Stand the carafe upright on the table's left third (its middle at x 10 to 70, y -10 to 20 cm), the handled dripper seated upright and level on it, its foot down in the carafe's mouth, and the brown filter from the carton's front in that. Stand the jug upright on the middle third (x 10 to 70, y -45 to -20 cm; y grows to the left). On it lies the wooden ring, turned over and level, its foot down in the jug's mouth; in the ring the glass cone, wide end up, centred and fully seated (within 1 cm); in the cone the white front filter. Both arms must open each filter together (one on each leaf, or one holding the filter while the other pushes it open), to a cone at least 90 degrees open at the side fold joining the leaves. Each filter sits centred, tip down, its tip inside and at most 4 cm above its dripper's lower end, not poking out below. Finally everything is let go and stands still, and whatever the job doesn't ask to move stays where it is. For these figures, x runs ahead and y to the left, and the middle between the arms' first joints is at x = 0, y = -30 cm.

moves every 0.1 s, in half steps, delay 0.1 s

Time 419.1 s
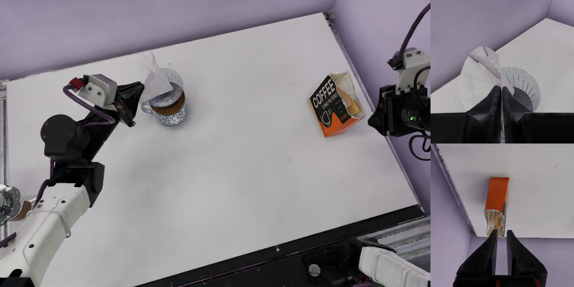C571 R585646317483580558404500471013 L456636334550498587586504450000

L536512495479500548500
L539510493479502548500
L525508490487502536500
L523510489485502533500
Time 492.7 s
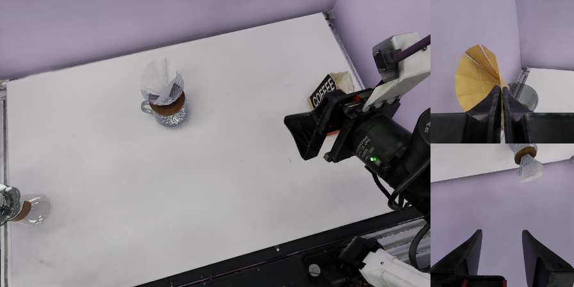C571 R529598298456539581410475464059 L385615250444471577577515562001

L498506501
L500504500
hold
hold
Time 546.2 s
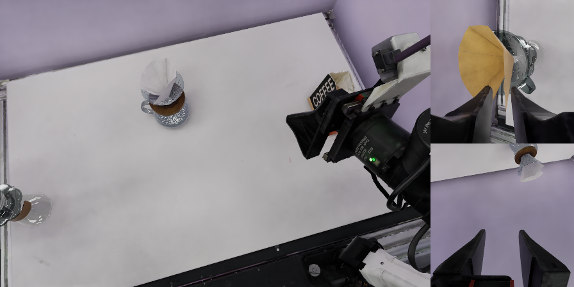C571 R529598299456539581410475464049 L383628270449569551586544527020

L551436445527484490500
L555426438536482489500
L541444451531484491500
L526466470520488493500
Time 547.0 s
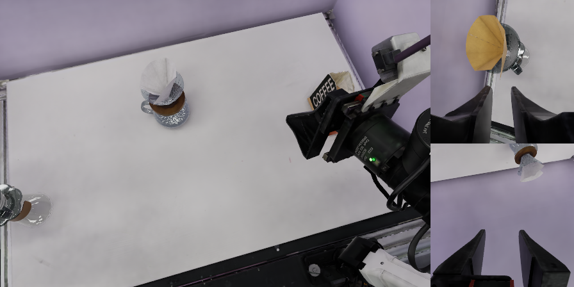C571 R529598299456539581410475464049 L392614262448561560585534540020

L505502497
L503502497
hold
hold
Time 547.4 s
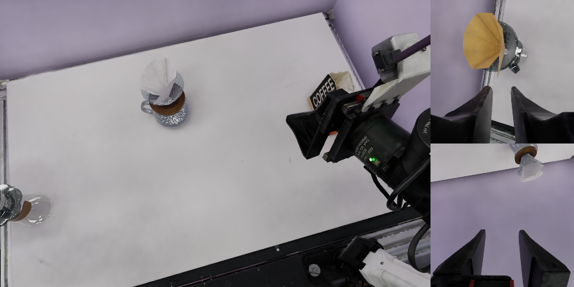C571 R529598299456539581410475464049 L392615262448562559585533541020

hold
hold
hold
hold
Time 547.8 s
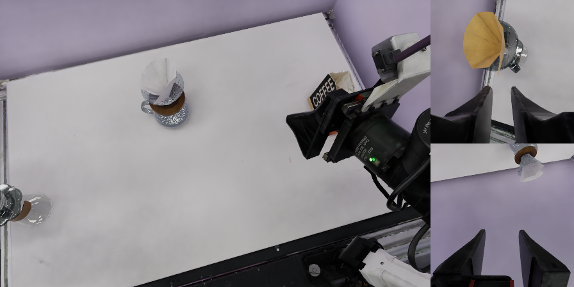C571 R529598299456539581410475464049 L392615262448562559585533541020

hold
hold
hold
hold
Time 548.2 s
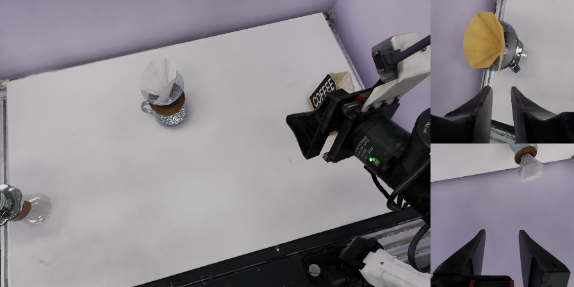C571 R529598299456539581410475464049 L392615262448562559585533541020

hold
hold
hold
hold
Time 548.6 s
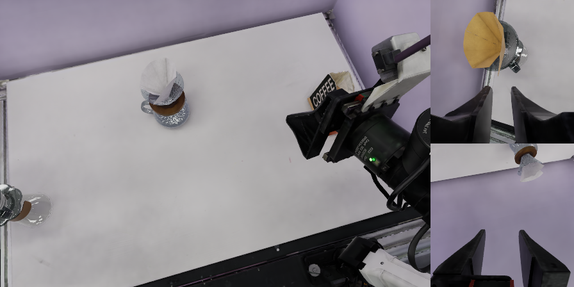C571 R529598299456539581410475464049 L392615262448562559585533541020

done
